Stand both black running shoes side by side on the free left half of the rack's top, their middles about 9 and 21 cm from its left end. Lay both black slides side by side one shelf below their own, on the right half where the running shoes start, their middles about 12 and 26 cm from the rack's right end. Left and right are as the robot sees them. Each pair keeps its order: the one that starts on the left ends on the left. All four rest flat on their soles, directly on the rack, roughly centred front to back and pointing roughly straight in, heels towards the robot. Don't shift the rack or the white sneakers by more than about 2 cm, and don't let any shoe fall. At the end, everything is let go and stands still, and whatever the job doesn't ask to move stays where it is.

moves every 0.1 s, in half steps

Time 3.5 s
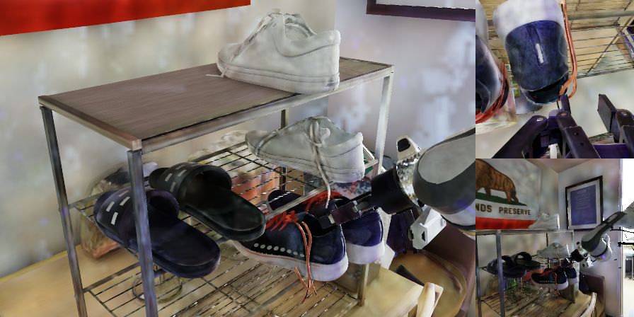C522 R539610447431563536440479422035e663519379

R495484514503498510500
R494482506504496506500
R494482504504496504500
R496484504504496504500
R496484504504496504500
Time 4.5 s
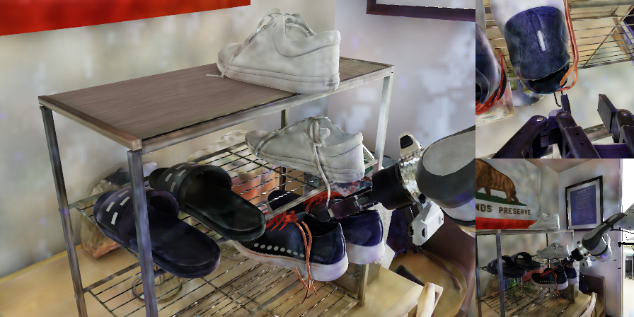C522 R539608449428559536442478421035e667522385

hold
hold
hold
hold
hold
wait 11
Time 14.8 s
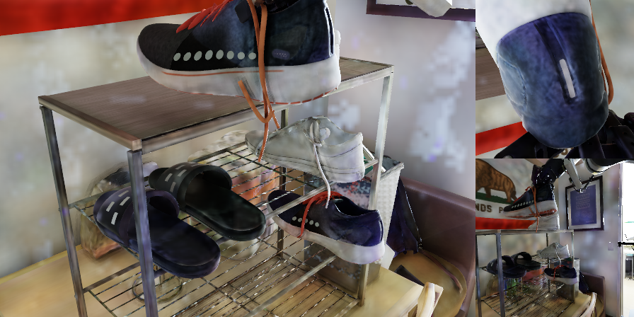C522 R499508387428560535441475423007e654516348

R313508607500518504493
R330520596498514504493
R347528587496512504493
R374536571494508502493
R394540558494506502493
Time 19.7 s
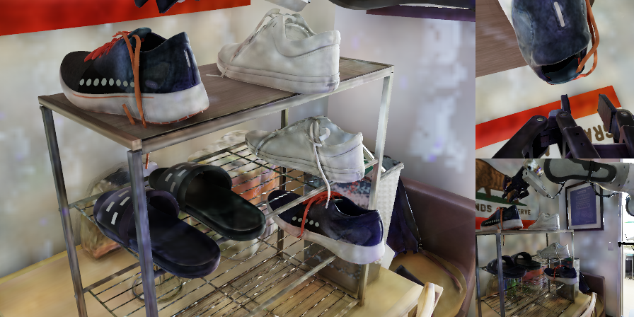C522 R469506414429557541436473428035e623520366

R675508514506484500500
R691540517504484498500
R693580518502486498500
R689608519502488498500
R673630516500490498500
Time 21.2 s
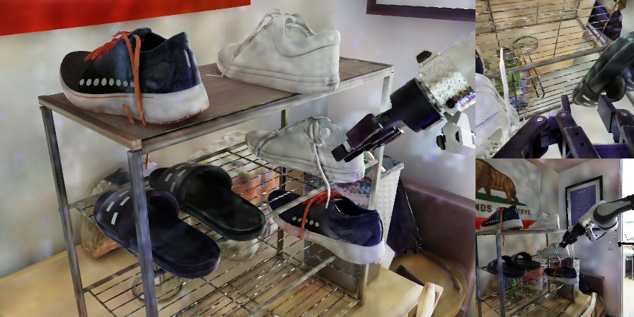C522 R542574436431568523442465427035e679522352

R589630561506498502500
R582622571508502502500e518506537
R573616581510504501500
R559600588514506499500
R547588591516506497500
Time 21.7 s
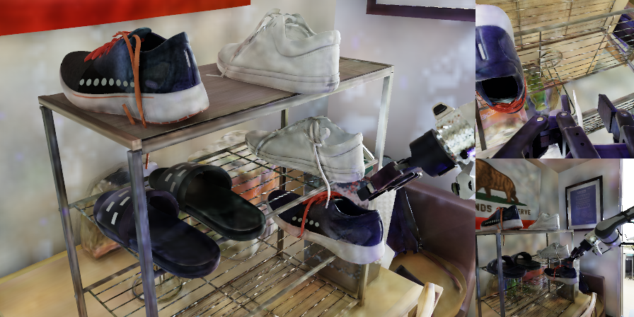C522 R557599450432569524439464429035e681523360

R533566584518506497500
R524548576518504497500
R513526559516504497500
R507510547514502499500
R502494536514502499500
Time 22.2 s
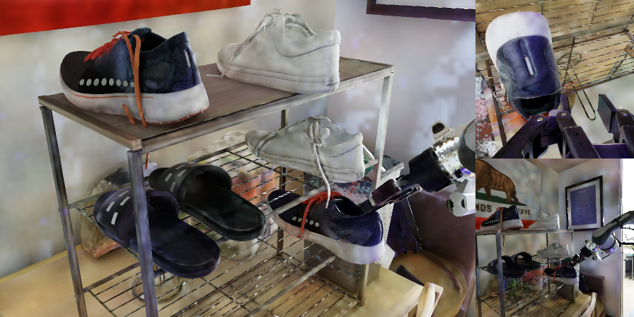C522 R562610459434570528436468431035e678522369

R500488528512500501500
R501484524512500501500
R501484520512500501500
R501482520512500501500
R501484518512500501500
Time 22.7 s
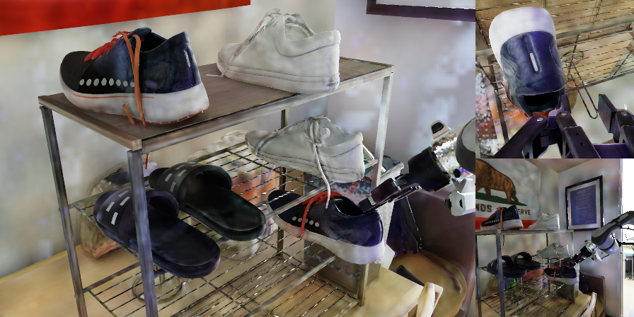C522 R562609461434569530435469430035e677522369

R499486514510498501500
R499492510506498500500
R500496506
hold
hold
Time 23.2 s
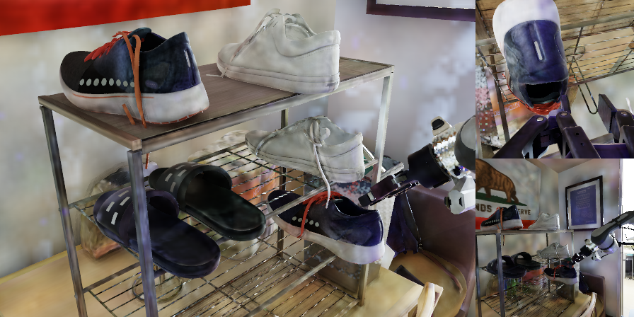C522 R562608463434568532436471429035e677522370

hold
hold
R485514515
R472526532
R459540544
R455546547
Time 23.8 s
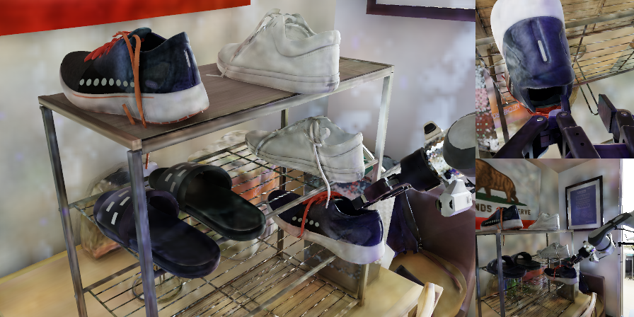C522 R558612466433568531436470429035e674522378

R457550542
R462550536
R471546524
R479544515
R486534507
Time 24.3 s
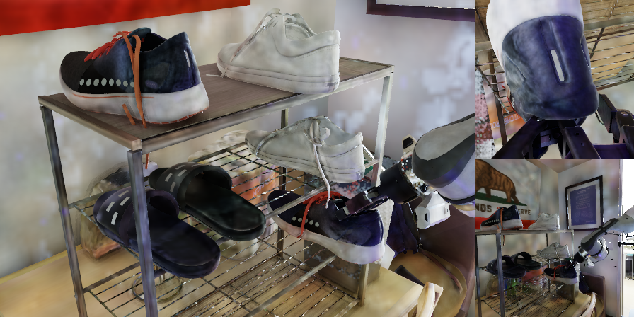C522 R553622472435569532436472429035e667524390

R490526501
R492514498
R494508494
R496504492
R496502492
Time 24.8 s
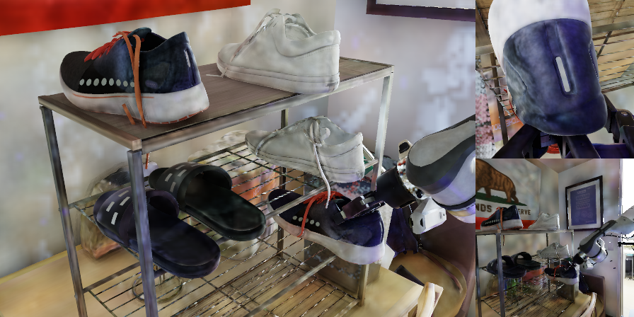C522 R552624473436569533435474429035e665525393

R496502492498500504465
R496502492498500504465
R497502490496500504468
R497504490496498504477
R504504496498500502486
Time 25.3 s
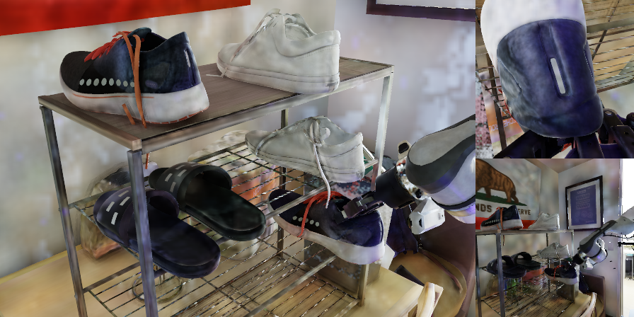C522 R551624472434568533435472429010e666526394

R504504496498500500490
R504504496500500500491
R504504496500500498492
R504504496500500498492
R504504496
R504504496
R504504496
R504504496
R504504496
R504504496
R504494494
R503486490
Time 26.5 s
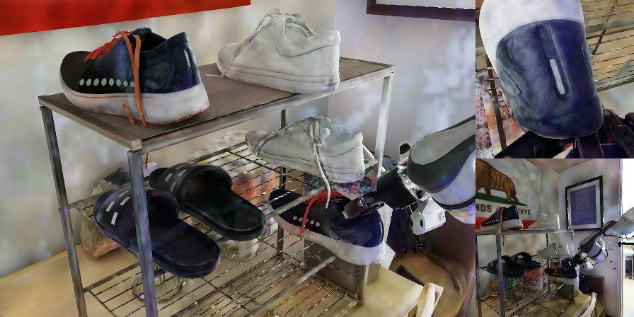C522 R551624472434568532436471429008e667526394

R501474486498500496492
R495464488
R490464497
R488468507
R485472513
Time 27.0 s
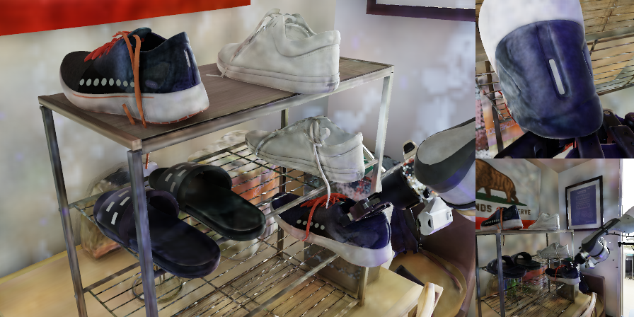C522 R553623468435570530436472428008e667524389

R483472515
R483470515
R483470515
R483472517
R487478515
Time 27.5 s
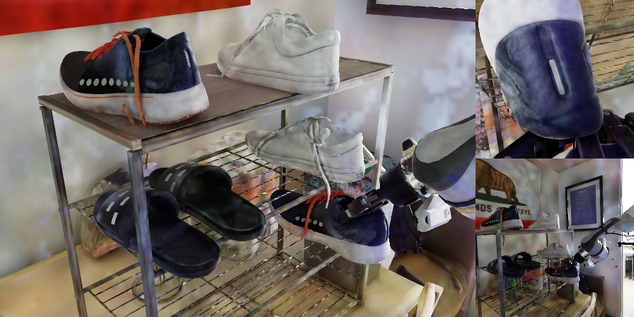C522 R552621468435570531435472429008e666523388

R491486512
R496494506
hold
hold
hold
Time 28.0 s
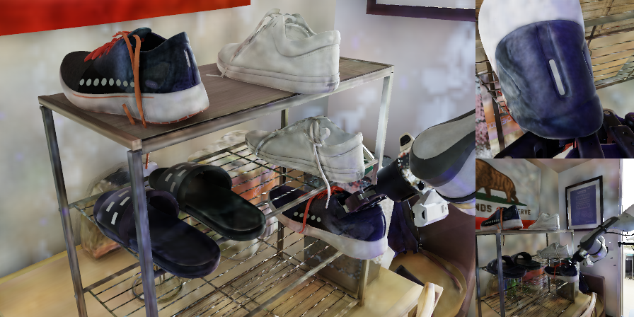C522 R551619470435569532435472430008e665522387

hold
R503496484498496500492
R504492472496494502492
R510478440490490503492
R517470415486486503492
R523456381478480503492
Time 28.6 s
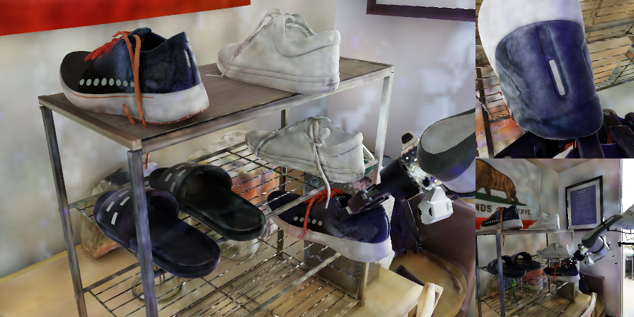C522 R551617464434571526438469428008e667521383

R529442357474476500492
R533424344472476498492
R540412338472478496492
R544400336474480492492
R546396336477484491492
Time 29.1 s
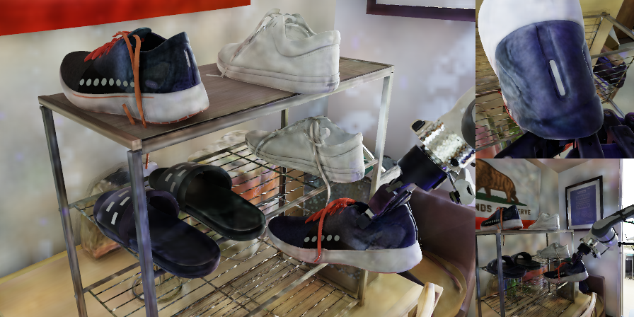C522 R554604434437578499447457427008e680523361

R548388341483486491492
R545384344487490489492
R543372354492492492492
R536364364496496494492
R527350381502498498492
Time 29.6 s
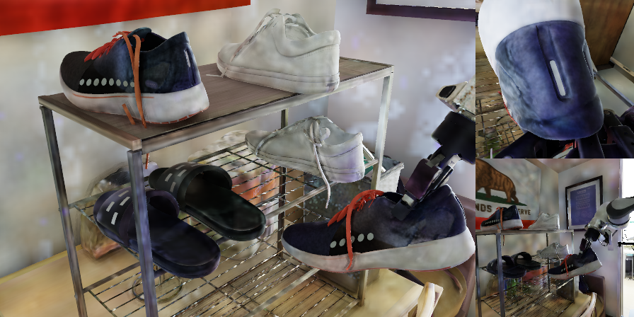C522 R559582406444582488450454427008e694531346

R520344397508500502492
R509336416514504507492
R500334430517506511492
R487330445521508513492
R476330459523508515492
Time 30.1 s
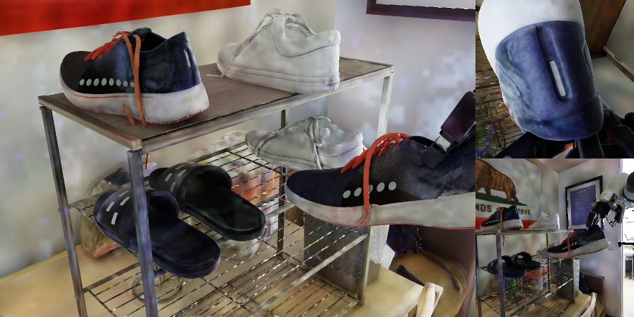C522 R558551389438579496451458423008e699537339

R461332478525510516492
R446334493525512518492e449464483
R427350518523514513492
R405364540521516513492
R378384569519518509492
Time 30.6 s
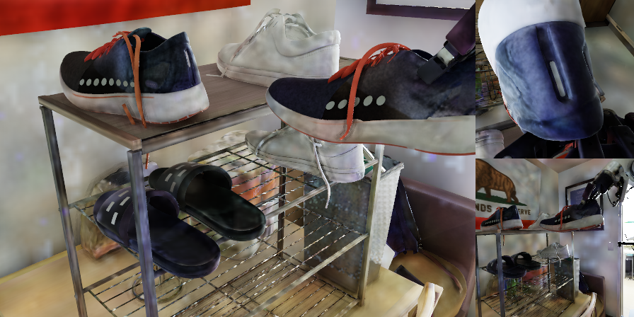C522 R549523385431571511451464421008e692533337

R358400590518518507492
R341420609514518505492
R331432620510518503492
R326448626508518500492
R324458630506516500492
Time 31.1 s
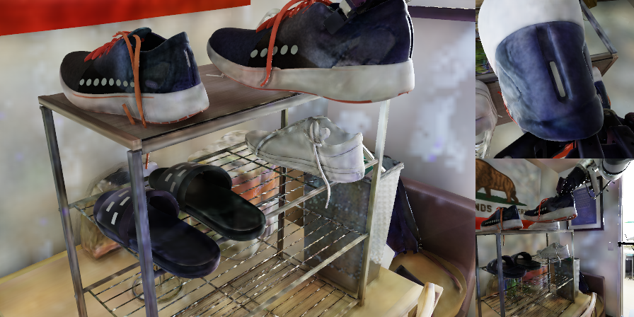C522 R523513401432569522443469424008e668520344

R328472628506514500492
R334482624504514500492
R353494613504512502492
R368500600504508502492
R393506586504506502492
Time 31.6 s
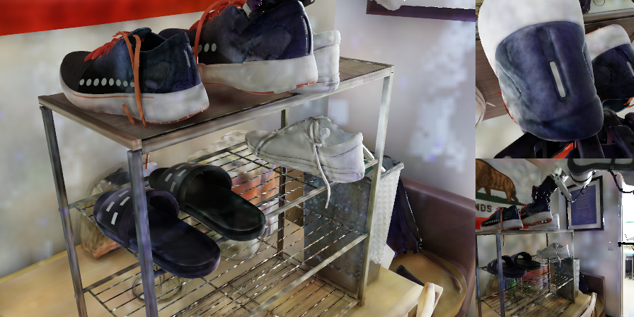C522 R496516419435571527438471427008e642515358

R413508573504504504492
R432510562504504504492
R445512553504504504492
R457512546506504504492
R464512540506502504492
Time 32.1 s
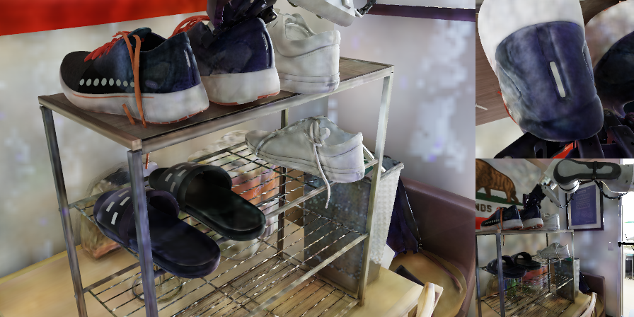C522 R485522428436571527437470428008e631517365

R470508534506502504492
R476512533504502504492
R480512527
R484510525
R489510521
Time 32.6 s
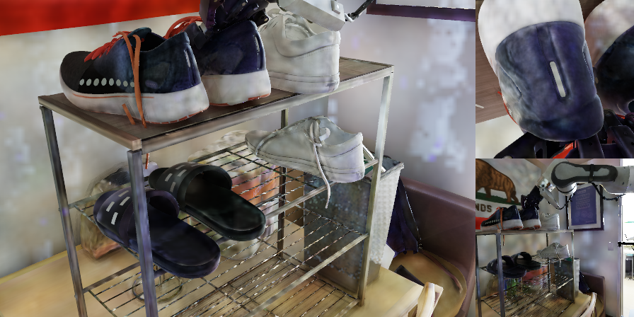C522 R483523430434570528437470428008e629518366

R491510519
R491510519
R491510519
R491508517
R495508514
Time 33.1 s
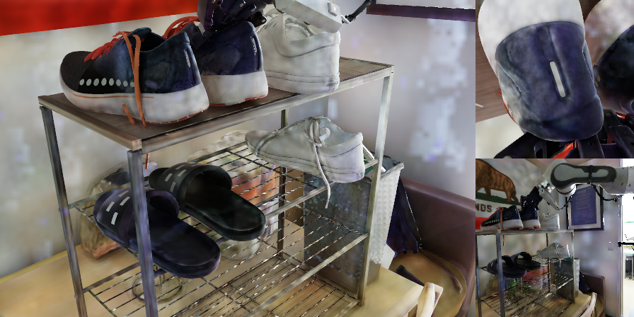C522 R482523431434569528437469428008e629518367

R497508512
R499506510
R500506508
R502506506
R502506506
R502506504
R502506504
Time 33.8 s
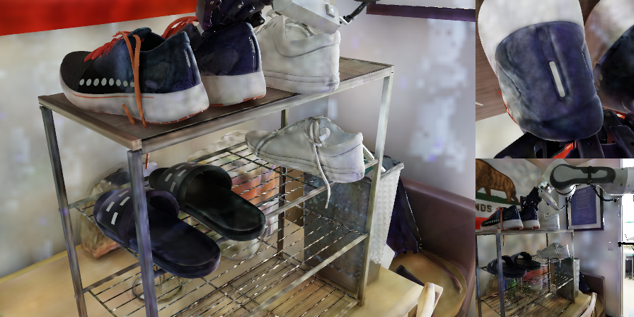C522 R481524432434569529437470428008e628518367

R502506504500500498527
R502506504500500498527
R502504504500500498526
R502504498500500498517
R504500492500500498508
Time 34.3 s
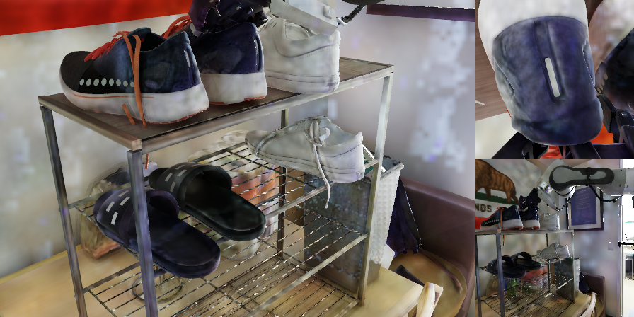C522 R481524433434569530437471428035e627518368

R506500492
R506498492
R506498492
R506498492
R506498492
R506498492
R506498492
R508484492500500500500
R510468493502500500500
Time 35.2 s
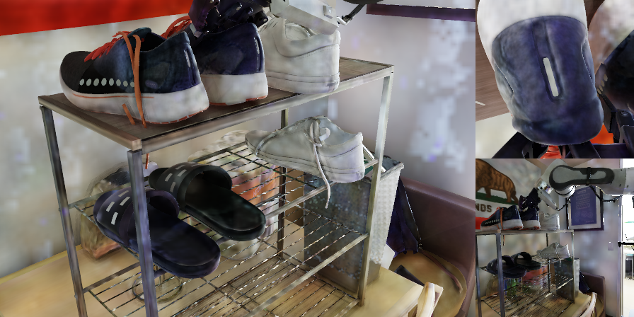C522 R481524433435570530437471428035e627518368

R512454493506500500500
R512446493508500502500
R510442493510498503500
R509444490512498503500
R509444487514498501500
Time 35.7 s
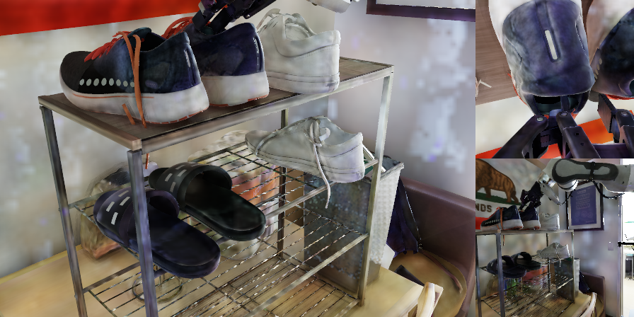C522 R485516432436569534436476427035e629518366

R511444483518498499500
R522442469526498494500
R532440460537498488500
R543456444547496479500
R552470433556496473500
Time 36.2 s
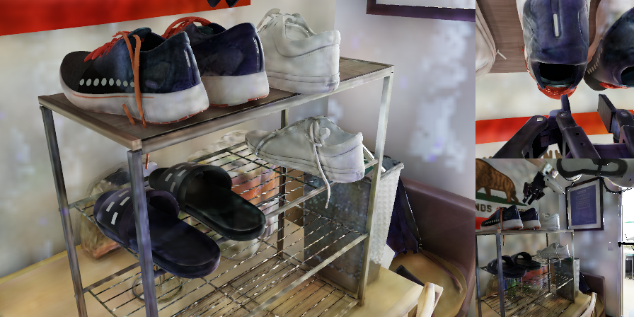C522 R490507428441566546435494424035e631517363

R554506427560496468500
R557536425562496464500
R554576427561494460500
R552602431561494458500
R546624439559494457523
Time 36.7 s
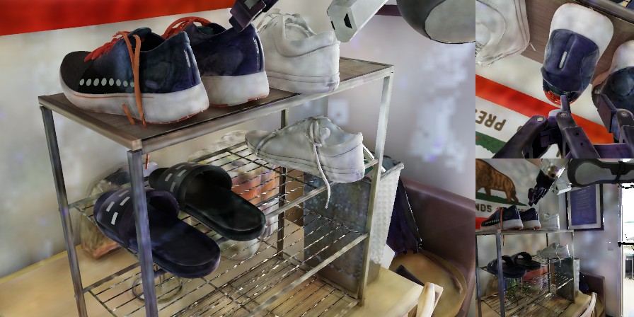C522 R500514415457554573441544432037e641516354

R544638442557492457523
R539648448553490459520
R537652452551490459511
R535654458550488461500
R530656462548486461500
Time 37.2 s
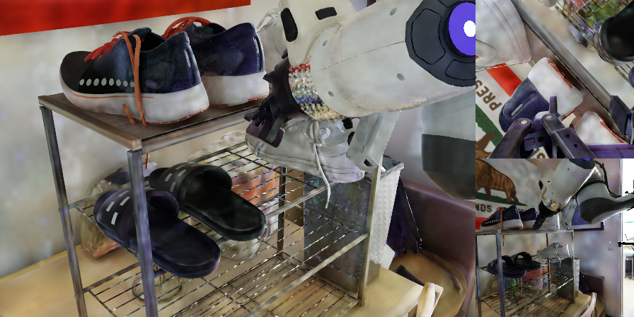C522 R505541407467536587459578453058e646516347

R526658467548484461500
R526658473546484463500
R521658479546482463500
R515662481544482463500
R509656483540482464500
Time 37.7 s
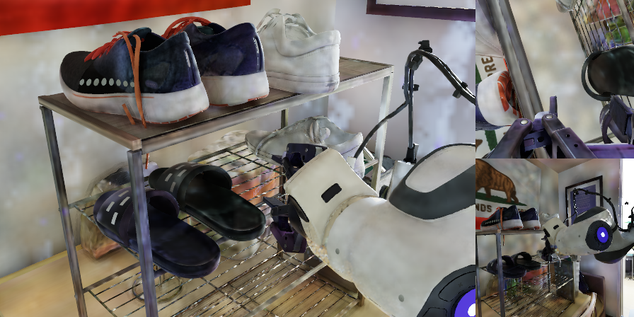C522 R510568403466513593483597480058e644516346

R505650484534482466500
R501628488526484471500
R499612490520486475500
R496584492513490481500
R494566494507492484500
